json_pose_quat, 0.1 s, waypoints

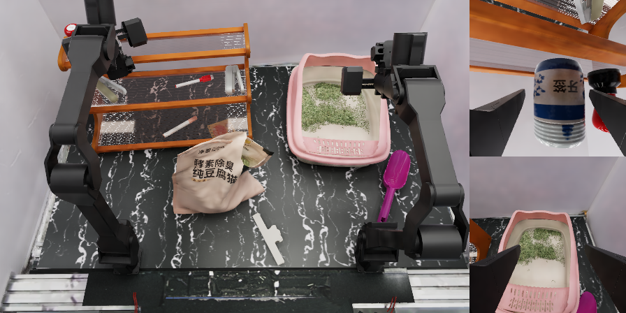R 353 -313 291, 78 -2 -62, -2 -100 0, 86. L 474 341 330, 79 31 -54, -37 93 -1, 81. Camera -270 -11 951, 53 4 -85, 0 -100 -4
{"right": {"position": [0.353, -0.313, 0.291], "rotation": [0.005, 0.900, -0.009, 0.435], "gripper": 0.086}, "left": {"position": [0.474, 0.341, 0.330], "rotation": [0.474, -0.168, 0.860, 0.087], "gripper": 0.081}}

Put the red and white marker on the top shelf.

{"right": {"position": [0.353, -0.313, 0.292], "rotation": [0.005, 0.900, -0.009, 0.436]}, "left": {"position": [0.469, 0.338, 0.330], "rotation": [0.474, -0.167, 0.861, 0.083]}}
